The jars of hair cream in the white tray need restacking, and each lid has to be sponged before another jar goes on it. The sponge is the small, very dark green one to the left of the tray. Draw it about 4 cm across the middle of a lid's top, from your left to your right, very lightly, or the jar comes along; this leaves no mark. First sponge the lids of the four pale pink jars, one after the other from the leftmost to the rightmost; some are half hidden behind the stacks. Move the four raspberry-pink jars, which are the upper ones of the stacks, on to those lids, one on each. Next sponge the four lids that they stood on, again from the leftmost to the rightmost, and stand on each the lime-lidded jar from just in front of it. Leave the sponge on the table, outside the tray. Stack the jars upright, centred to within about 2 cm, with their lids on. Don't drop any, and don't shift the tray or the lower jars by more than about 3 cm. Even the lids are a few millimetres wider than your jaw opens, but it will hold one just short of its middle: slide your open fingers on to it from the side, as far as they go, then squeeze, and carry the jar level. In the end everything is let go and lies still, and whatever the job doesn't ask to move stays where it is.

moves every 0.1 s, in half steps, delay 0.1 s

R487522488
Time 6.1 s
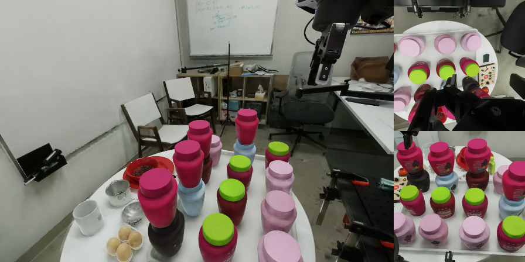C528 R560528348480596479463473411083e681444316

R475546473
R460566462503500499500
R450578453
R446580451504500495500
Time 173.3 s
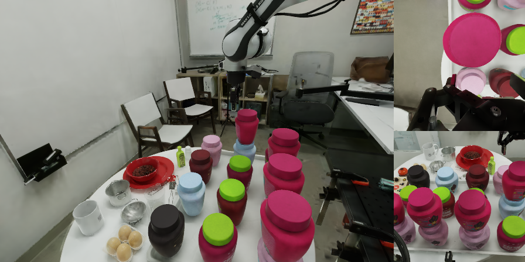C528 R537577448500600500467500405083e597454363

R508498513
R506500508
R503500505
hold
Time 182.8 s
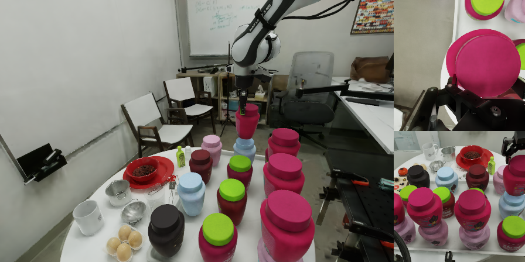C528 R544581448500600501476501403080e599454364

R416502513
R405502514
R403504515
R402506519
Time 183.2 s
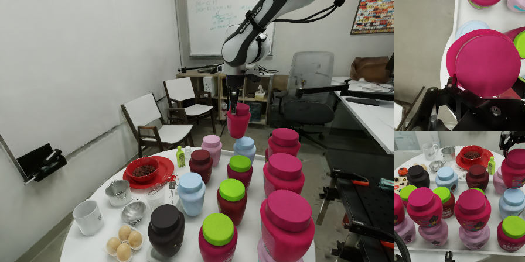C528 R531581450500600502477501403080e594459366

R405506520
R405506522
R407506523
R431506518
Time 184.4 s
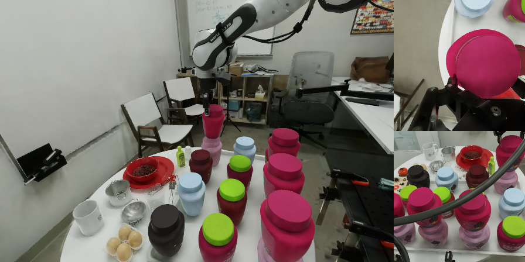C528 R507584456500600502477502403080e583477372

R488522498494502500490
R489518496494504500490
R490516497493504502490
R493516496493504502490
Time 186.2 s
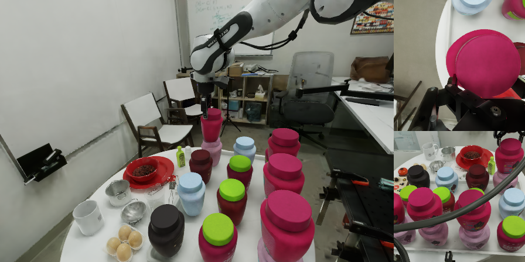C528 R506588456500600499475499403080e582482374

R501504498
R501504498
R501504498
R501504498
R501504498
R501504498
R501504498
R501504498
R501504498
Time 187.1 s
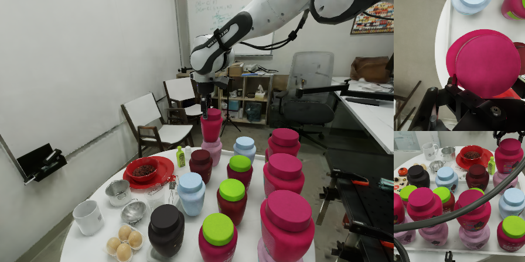C528 R506588456500600499476499403080e582482374

hold
R501504498502500501514
hold
hold
R502504501
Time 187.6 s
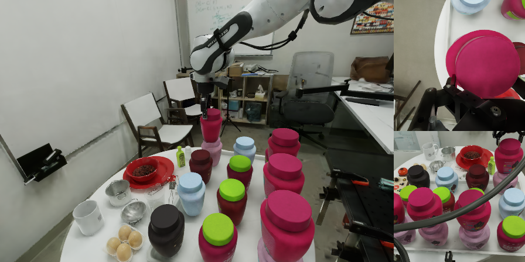C528 R505588456500600499476499403083e582482374

R508504502
R510504503
R510504503
R510504501
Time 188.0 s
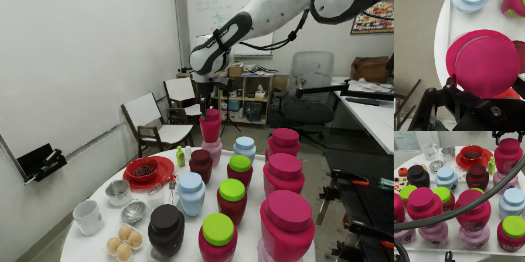C528 R505588456499600500476500403083e582482373

R510502501
R510502501
R501500503
R492498504
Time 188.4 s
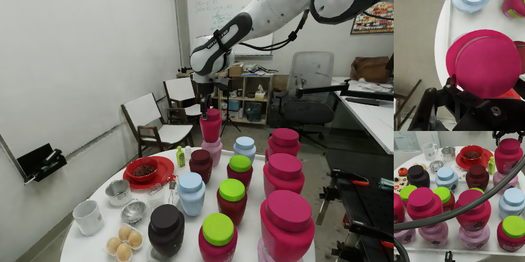C528 R505589456499600500476500403083e582482373

R486496506
R479496508
R474496509
R469496511
R469498511
R472500510
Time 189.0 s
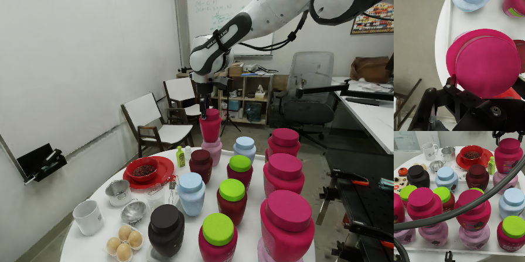C528 R503588457499600500477500403083e581483374

R477502507
R481502507
R484502505
R484500505
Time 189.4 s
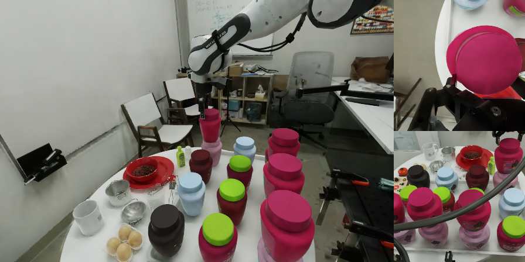C528 R503588457499600500477500403083e581485374

R484500505
R482496509
R482492511
R484488512
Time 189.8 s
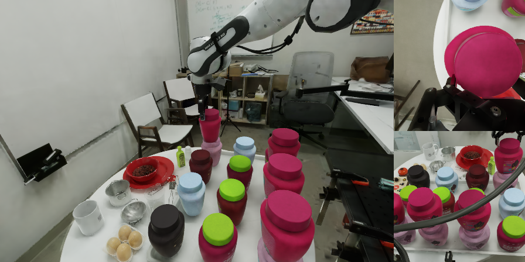C528 R502590456501600499476499403083e580486374

R489486509
R494488506
R499492504
R503496503
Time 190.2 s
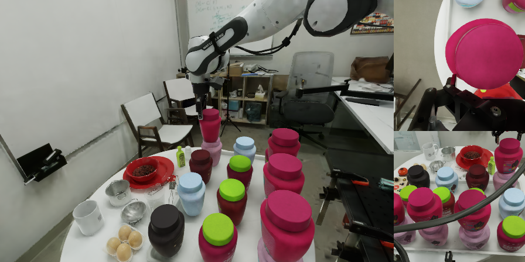C528 R500588457500600500476500403083e580488375

R504498501
R506500500
R506500500
R504500499
hold
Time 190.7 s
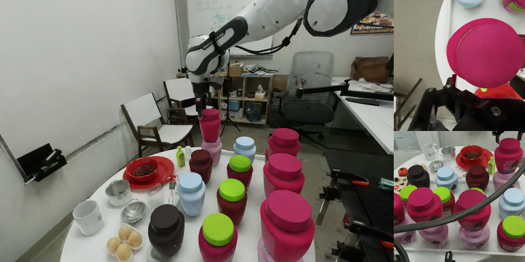C528 R500588458500600500476500403083e580488375

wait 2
R501500496
R501500496
R499482497
R494464498
R494434498
R494410498
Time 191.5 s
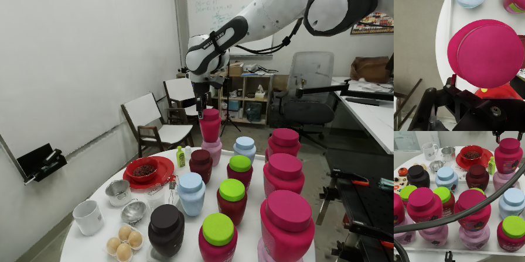C528 R500585458500600500476500403083e580486374

R491420470
R488444439
R486470412
R488488393
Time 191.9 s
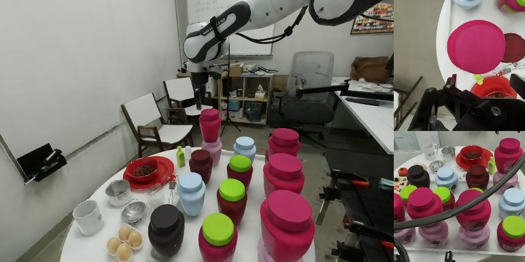C528 R498576451500600499476499403083e581480371

R487492391
R490492394502502501500
R493490397
R494488401
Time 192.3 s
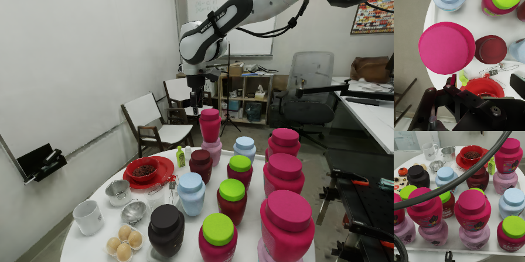C528 R495577438502600498476499403083e580473365

R494490401
R491490403
R489492402503504503500
R489494402503504503500
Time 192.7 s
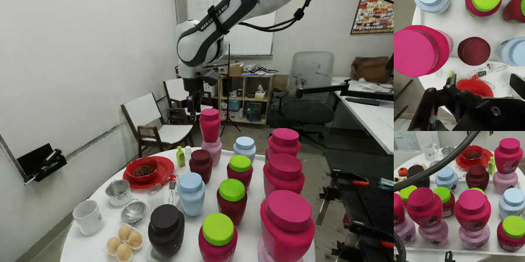C528 R492576421502600498475499403083e581467357

R487496403503504503500
R486498405
R485500407503502503500
R485500409505502504500
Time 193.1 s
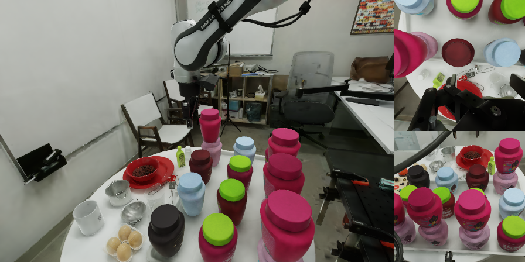C528 R489577407502600498474499403083e581463352

R484502411505502506500
R482502410503504505500
R482504410503504505500
R480504412503504503500
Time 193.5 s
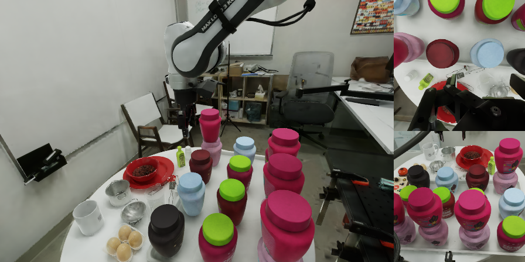C528 R486579393502600498474499404083e580461346

R479506414503502503500
R477508413503502505500
R475510414503502505500
R477512415503504505500
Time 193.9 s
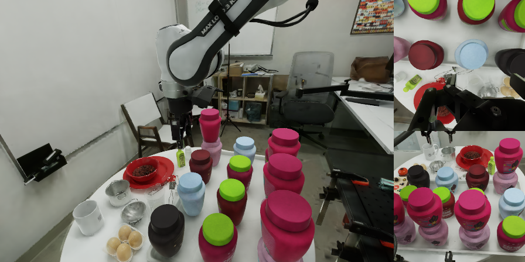C528 R482581379502600498473499404083e579461342

R476514417505504506500
R476518417505504506500
R478522417503504503500
R478526417
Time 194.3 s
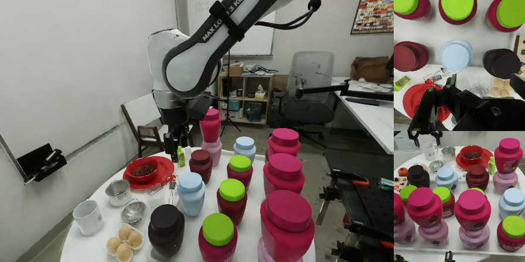C528 R480583366502600499472499404083e578461338

R479530420
R479536422503502505500
R483542421505502506500
R485546422505502506500
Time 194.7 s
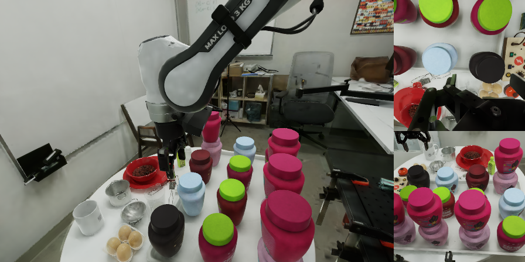C528 R478587353502600498472499404083e576462333

R489548421503504505500
R491548422503504505500
R495550425503504505500
R498552426503504505500
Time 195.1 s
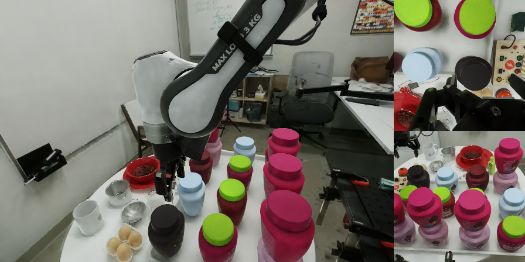C528 R478594340502600499471500404083e574464328

R502556427
R506558428
R509560432
R511560432
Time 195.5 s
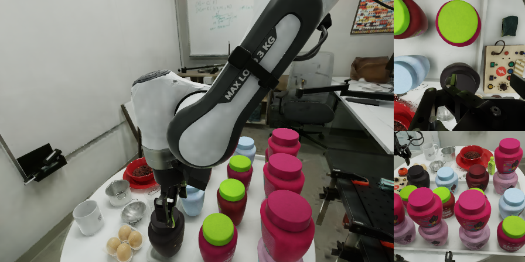C528 R480603326502600499471500404083e572466323

R515560433
R516562436503504505500
R518562437503504505500
R520564437503504505500
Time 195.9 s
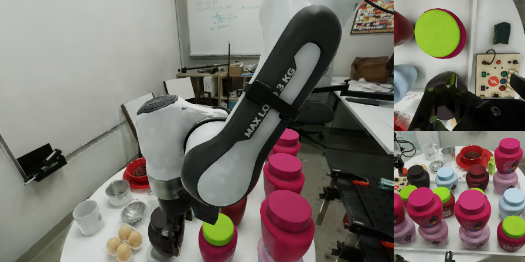C528 R483610317502600499470500405083e570469319

R519566439501504504500
R519566439501504504500
R519568441501504504500
R519568441501504504500
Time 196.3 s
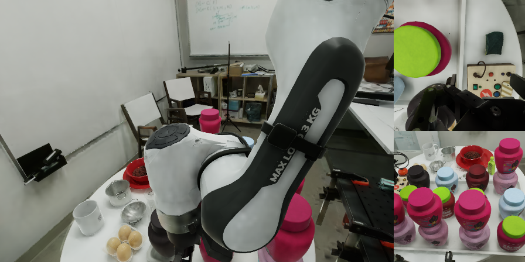C528 R488620305503600499470500405083e568474314

R518572443501504504500
R516574442501504504500
R513576445500504506500
R509574452500504506500
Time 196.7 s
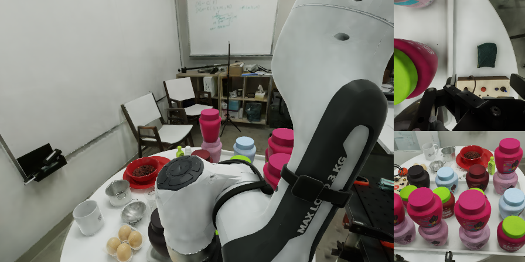C528 R493630296503600500470501405083e566479309

R501558465500504506500
R495554475501504504500
R489546482500504506500
R485544487500504506500
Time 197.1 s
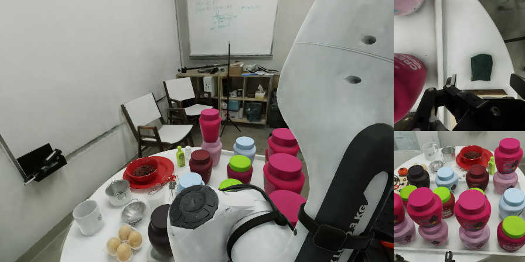C528 R496637292503600500470501405083e565484306

R485540489500504506500
R485536489501504504500
R484530491500504506500
R483526493498504506500
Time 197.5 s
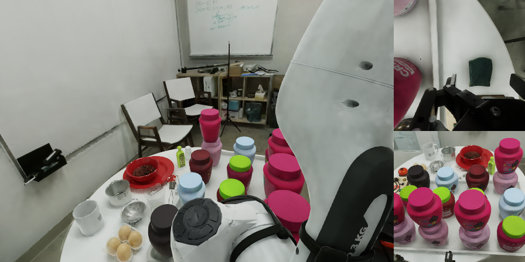C528 R496642290503600500470501405083e564487305

R482526496498504506500
R484526499499504504500
R484528499499504504500
R484524499498504506500
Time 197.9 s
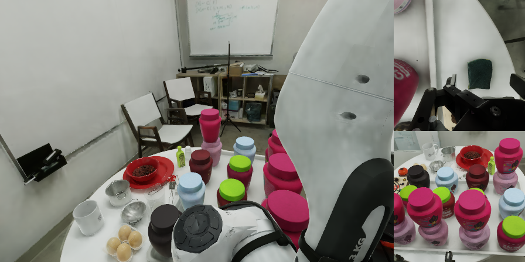C528 R496644290503600500470501405083e563489304

R484518499498504506500
R484512499498504506500
R484510499498504506500
R484508499499504504500
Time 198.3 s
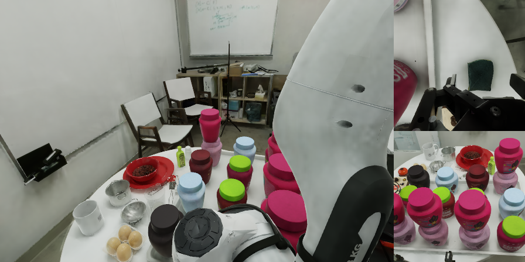C528 R496645290502600500469501405083e563490304

R485508500499504504500
R487508500
R491506501
R495504503
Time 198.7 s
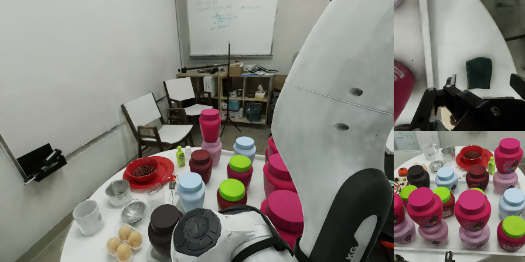C528 R494646289501600499467500406083e563491304

hold
hold
hold
hold
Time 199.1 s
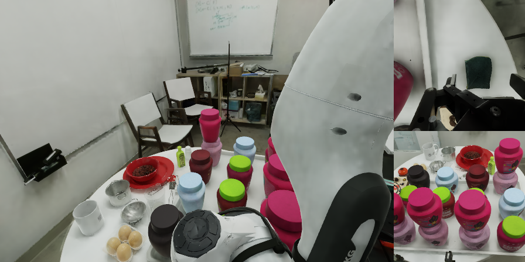C528 R494646289501600499467500406083e563492304

hold
hold
hold
hold
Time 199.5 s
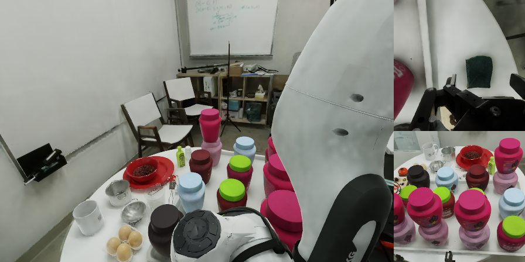C528 R494646290501600500468500405083e563492304

hold
hold
R498512499500500500488
R496522499500500500488
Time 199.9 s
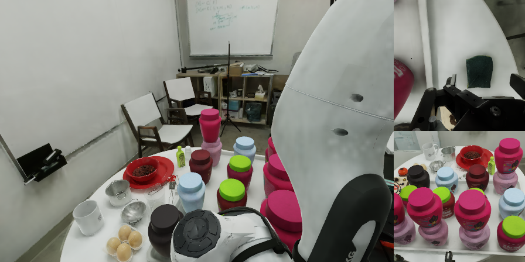C528 R494646290501600500468500405080e563492304

R494526498500498500492
R492532498
R492532499
R490532499
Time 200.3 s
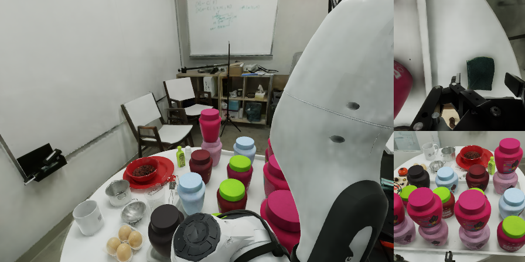C528 R494649290501600500469500405071e562495303

R490530499
R490526499
R490524499
R492524499
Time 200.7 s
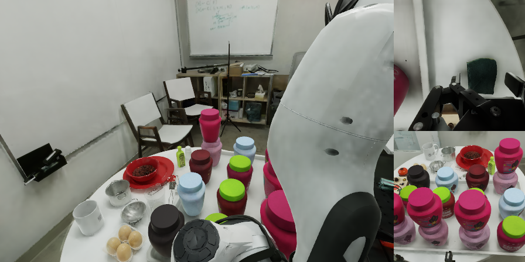C528 R494652290501600500469501405071e562497303

R492518499
R492514499
R492510499
R492508499
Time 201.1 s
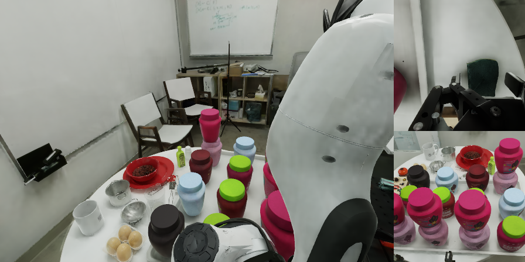C528 R494653290501600500469501405071e561498303

R494506500
R494506500
R496506501
R496506501
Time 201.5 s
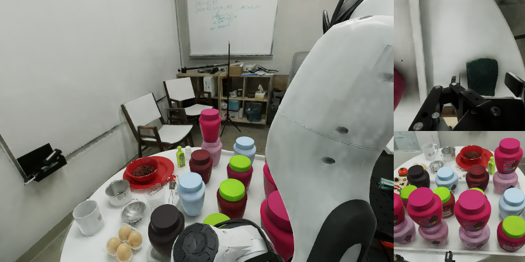C528 R493654290501600500469500405071e561499303

R497504501
hold
hold
hold
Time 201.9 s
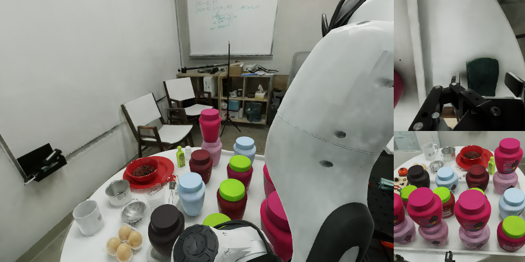C528 R493655290500600500469500405071e561500303

hold
hold
R503498497
R503498497
R503498497500500500460
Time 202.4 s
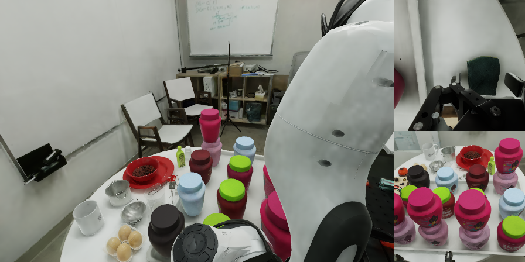C528 R492655290500600500469500405069e561500303

R503498497500500500460
R503498497500500500460
R503498497500500500460
R503498499500500500460
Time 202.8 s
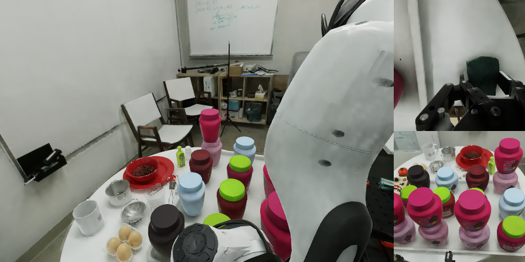C528 R492655290500600500469500405041e561500303

R503498499500500500460
R502498501500500500460
R502498501500500500460
hold
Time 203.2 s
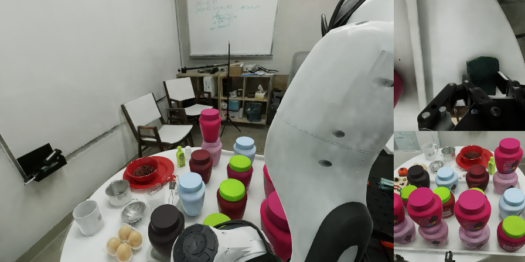C528 R493654290500600500469500405041e561499303

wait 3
R501480503
R499460504
R494432513
R491412522
R486400538
R488398551
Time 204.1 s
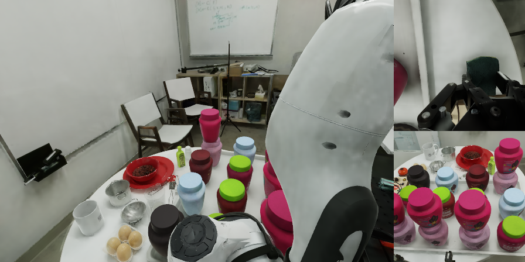C528 R489646291498600499468498405041e562493305

R487404561502500494490
R488408565502498492490
R485416567502498492490
R483420566504498493490
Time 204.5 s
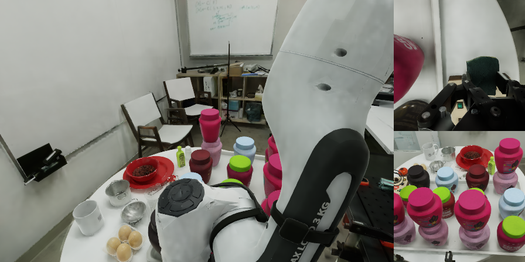C528 R485633298498600498468498405041e564484309

R481422567504498493490
R480424569504498495490
R478426571504498495490
R475428572502498494490
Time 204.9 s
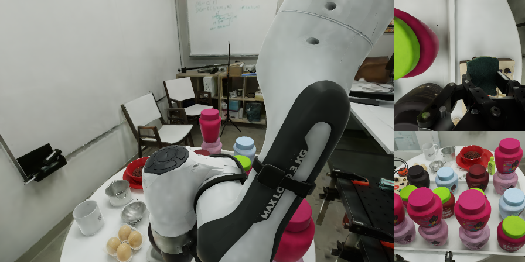C528 R480622309498600499467498406041e566478315

R473430573502498492490
R468432574502498494490
R463438576504498495490
R461442578504498495490
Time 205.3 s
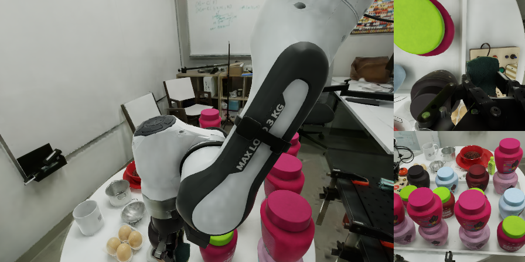C528 R475613318498600498467498406041e567475319

R459456581504498495490
R457468583504498495490
R468482561502498494490
R469500557502498494490
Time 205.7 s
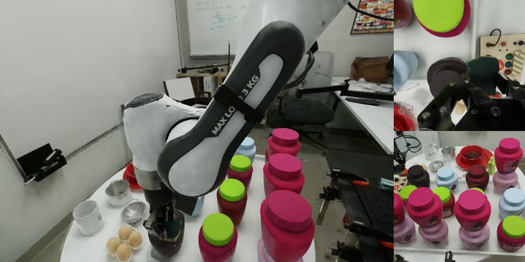C528 R470607330498600499467498406041e567475324

R469514551504498495490
R468522548504496495490
R473522540504496495490
R478528531504496495490
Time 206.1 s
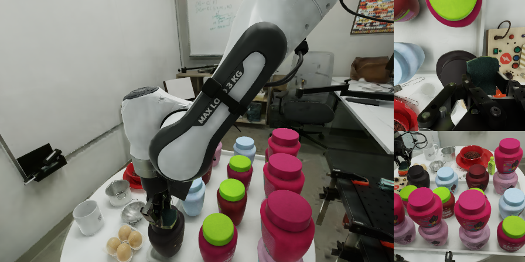C528 R467608336498600499467498406041e566477327

R481530521504498495490
R484530516504498495490
R486530512502498494490
R487528515
